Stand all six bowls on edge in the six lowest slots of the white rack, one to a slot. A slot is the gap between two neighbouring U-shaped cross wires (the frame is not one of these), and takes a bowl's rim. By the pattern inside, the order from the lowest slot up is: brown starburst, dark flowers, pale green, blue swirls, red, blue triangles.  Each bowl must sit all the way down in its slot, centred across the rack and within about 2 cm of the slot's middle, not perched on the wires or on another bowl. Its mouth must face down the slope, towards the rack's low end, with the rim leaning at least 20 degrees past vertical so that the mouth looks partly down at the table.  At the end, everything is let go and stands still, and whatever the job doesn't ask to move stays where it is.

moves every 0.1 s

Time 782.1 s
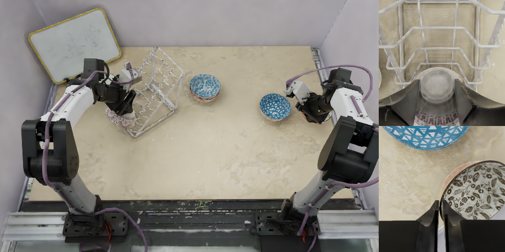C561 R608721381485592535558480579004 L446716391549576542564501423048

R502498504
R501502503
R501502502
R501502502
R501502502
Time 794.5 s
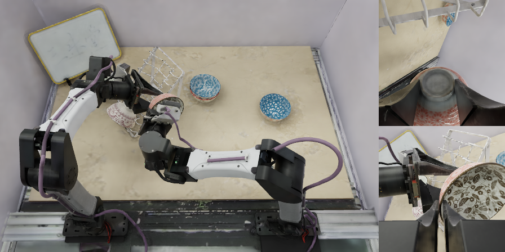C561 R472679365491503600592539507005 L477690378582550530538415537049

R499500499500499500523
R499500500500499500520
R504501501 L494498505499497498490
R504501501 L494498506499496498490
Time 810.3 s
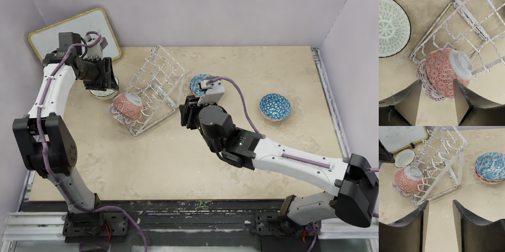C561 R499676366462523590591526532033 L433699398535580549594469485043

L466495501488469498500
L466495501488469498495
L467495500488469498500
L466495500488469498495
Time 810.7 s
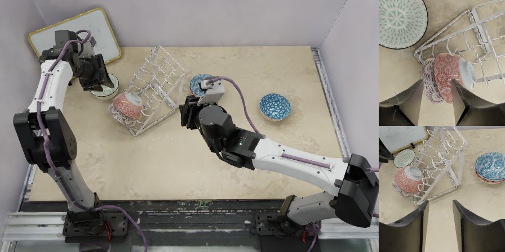C561 R499676366462523590591526532033 L429702401527584548592463511038

L466496499488469498500
L466496498488469499500
L466497497488469499500
L467497497488469499500
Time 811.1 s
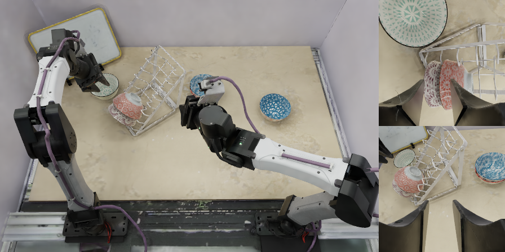C561 R499676366462523590591526532033 L424704403521587544584461537035

L467497497489468499500
L466497497488468499500
L466497496488468499500
L466498496489468499500
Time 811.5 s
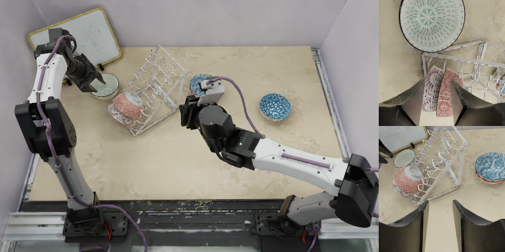C561 R499676366462523590591526532033 L419707405515591540570462560035

L467500494488469499500
L468502493488469499500
L468502494489470499500
L472499492491477501500
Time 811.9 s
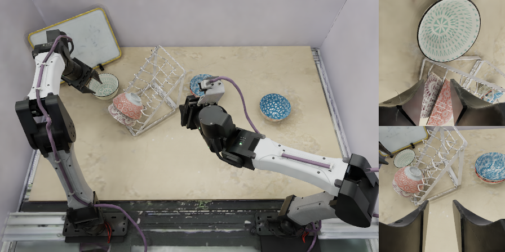C561 R499676366462523590591526532033 L415711406511593534551465578035

L475499490493483502500
L478498491496488504500
L479498491497490504500
L479500491497491504500
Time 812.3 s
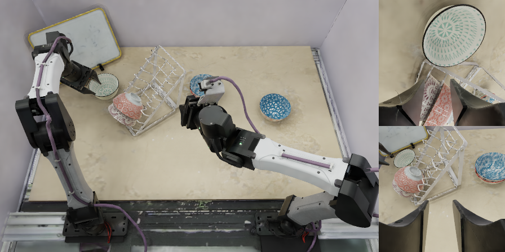C561 R499676366462523590591526532033 L414713407510594533544466583035

L480503490496492504500
L479504489496493504500
L480506489496493504500
L480504489496494505500
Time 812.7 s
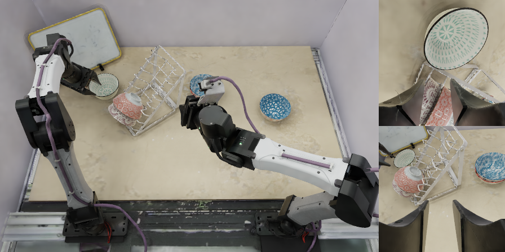C561 R499676366462523590591526532033 L414715407510594532541467585035

L480502489496494505500
L480498490497495505500
L481497489497495505500
L481497489497495505500
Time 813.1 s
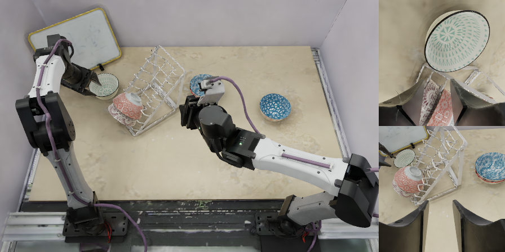C561 R499676366462523590591526532033 L414716407510594532541467585035

L481497488496495505500
L483496489497496504500
L489495491497497503500
L495494493
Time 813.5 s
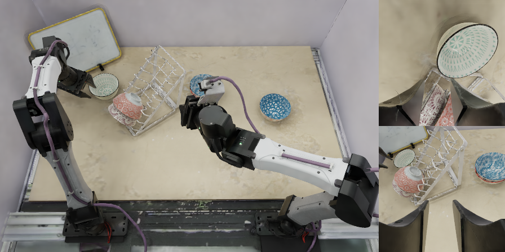C561 R499676366462523590591526532033 L409717404505596529538471588035

L501493496
L502492500
L502492502
L501491503503501500500
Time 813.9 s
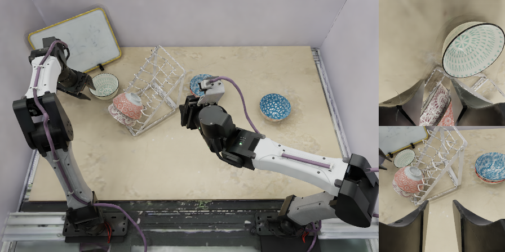C561 R499676366462523590591526532033 L409717403505596527538473589035

L501491504503501500500
L500492504503501500500
L501495504
L500498503
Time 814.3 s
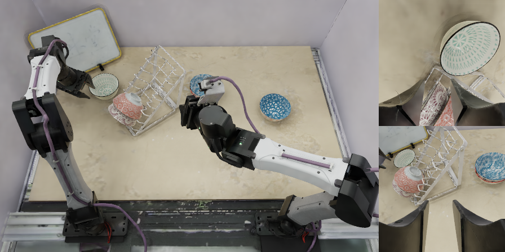C561 R499676366462523590591526532033 L408715403504596528538472588035

L500499502
L500499502
L500499502
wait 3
L503509504
L507517507502500500500
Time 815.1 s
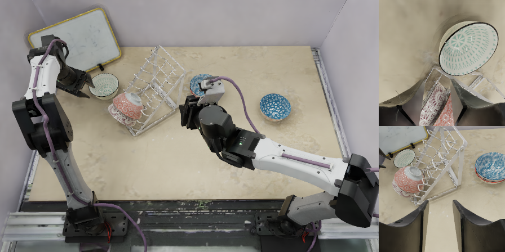C561 R499676366462523590591526532033 L408715404504595530538471588035

L508528510
L509539509
L509541508
L508542509
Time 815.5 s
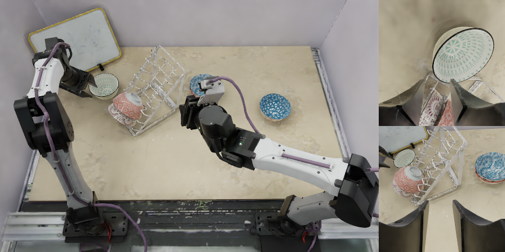C561 R499676366462523590591526532033 L409719408503594535539467586035

L506540505496499499500
L506538500495499499500
L506533496494499499500
L505528495494499499500
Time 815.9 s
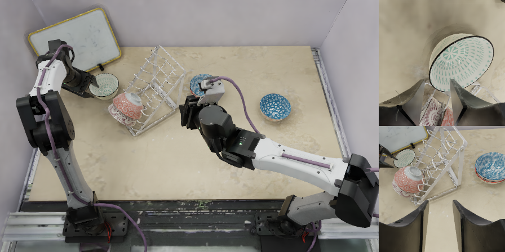C561 R499676366462523590591526532033 L409722410503593536539466585035

L505526495494499499500
L506526494494499499500
L506526494493499498500
L506524493494499498500
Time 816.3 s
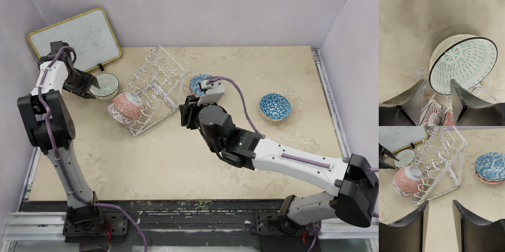C561 R499676366462523590591526532033 L410725410504594534539467586035

L503518494495499499464
L501508496498499500464
L499499500500500500477
L499497501
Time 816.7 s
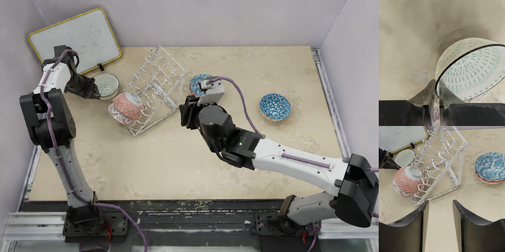C561 R499676366462523590591526532033 L411729408505595531538470588004

L499497500
L499497500
L499497500
L499497500
L499491500
L499484500
L499474501
L499464503
L500468505503501500496
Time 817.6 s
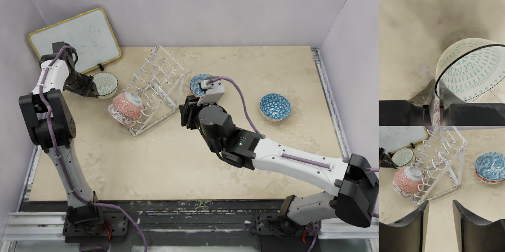C561 R499676366462523590591526532033 L410725407504596528537472589004

L500477504503501500496
L501486502
L501488503
L500487505504501500496
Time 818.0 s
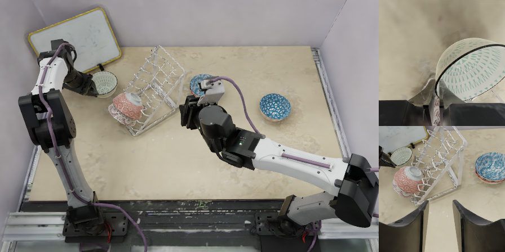C561 R499676366462523590591526532033 L411723406504596527537474589004

L500487507505501500496
L500487507505501500496
L500488507505501500496
L501490505504501500496
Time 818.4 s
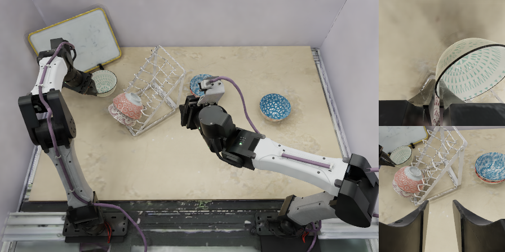C561 R499676366462523590591526532033 L410722407503596528538473589004

L501491504503501500496
L501492503503500500496
L501492503503500500496
L501494502
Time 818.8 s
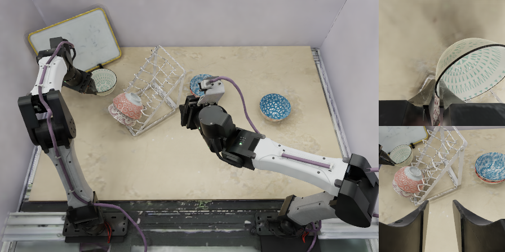C561 R499676366462523590591526532033 L410721408503596529538472588004

L501495502
L502498501
L501501500
L501502500
L501502500
L501502499
L501502499
L501502499
L501502499
L500502499
L500502499
L500502499
L504492495501502500496
L507483492502505500496
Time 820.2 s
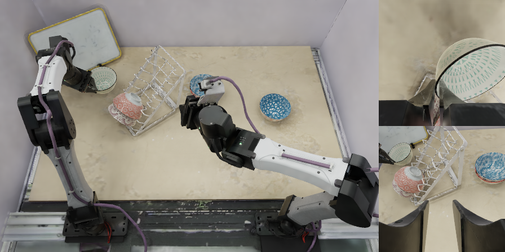C561 R499676366462523590591526532033 L411719409503595531539470587004

L513471486504508500496
L517461482505511501496
L519463479504512501496
L522467476503513501496
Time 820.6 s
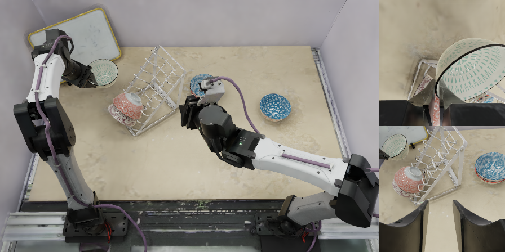C561 R499676366462523590591526532033 L415706406505592540546463581004

L524473473502514501496
L526477470501515501496
L520486476500512500496
L521486476501513501496
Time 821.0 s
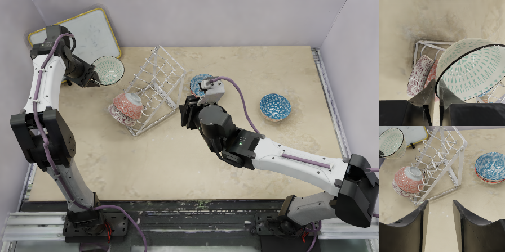C561 R499676366462523590591526532033 L422696400509590544555459573004

L523487475501513501496
L528486471501515502496
L523489477500512501496
L525490476500512502496
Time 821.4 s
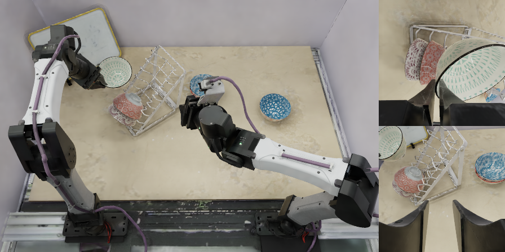C561 R499676366462523590591526532033 L430690394512588546564457564004

L526495474500513502496
L531498469499514503496
L524500475499512503496
L524500477500512504496
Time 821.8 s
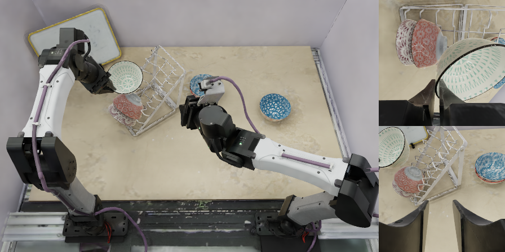C561 R499676366462523590591526532033 L439686386517587547572457554004

L525504477500512505496
L531508473499514506496
L523507480499511506496
R500501500 L521507482501510507496
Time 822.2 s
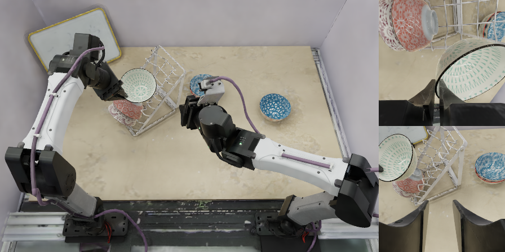C561 R499676366462523590591526532033 L450684379522586546579457543004

R501501499 L520511482501509509496
R502501499 L527514478501511511496
R502501499499500500500 L522511485501509509496
R506503499498498500500 L521511490503508509496
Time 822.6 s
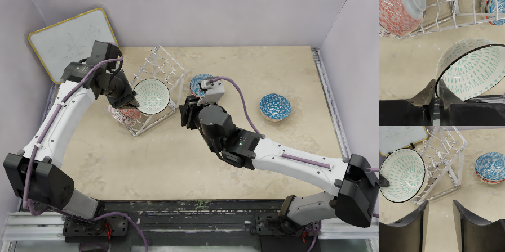C561 R499676366462523590591526532033 L460685371523587544586461532004

R509504497497497499500 L518513493503506510496
R511504496497497499500 L520515492504506511496
R512504495497497499500 L522513493504506509496
R513505494497497499500 L515511497504503508496
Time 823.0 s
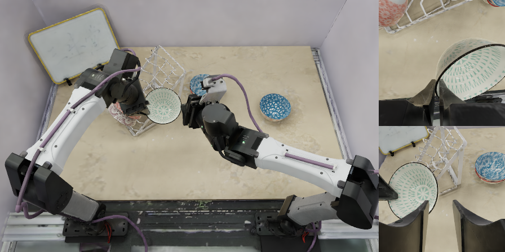C561 R500675367460524589590527533033 L469688366522587543592466521004

R514508494496497498500 L509510502504500507496
R514512494496497498500 L507509504504499507496
R513513493496497497500 L506510504503499506496
R511513493496497497500 L504509504503498505496
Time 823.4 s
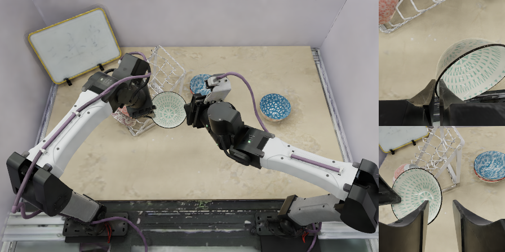C561 R503675366459525587590528535033 L473688364521587544594469516004

R510512493496497497500 L503510505502498505496
R511512494496497498500 L503510505502498505496
R511511494497497498500 L504509504502498505496
R510511494497498498500 L503509505502498504496
